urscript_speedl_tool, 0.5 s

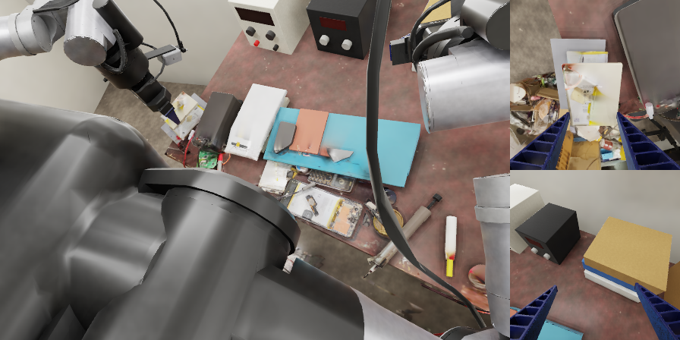R 134 481 411, 7 57 82, 100 -2 -7, 103. L -442 618 470, 0 100 0, 70 0 -71, 63. Camera 705, -31 86 40, 94 34 0

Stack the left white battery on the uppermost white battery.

speedl(in_tool([0.000, 0.000, 0.000, 0.00, 0.00, 0.00]), a=5) # right
rq_move(0) # right
speedl(in_tool([0.001, -0.018, 0.029, 0.00, 0.01, 0.04]), a=5) # left
rq_move(130) # left
